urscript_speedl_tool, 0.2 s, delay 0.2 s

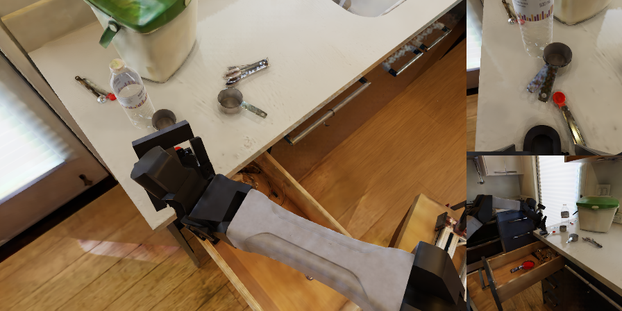R -101 573 232, -34 65 68, 89 -1 46, 74. Camera 615, 1 89 45, 100 -1 0

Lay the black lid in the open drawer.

speedl(in_tool([-0.021, 0.001, 0.013, -0.01, -0.03, 0.02]), a=5)
rq_move(0)
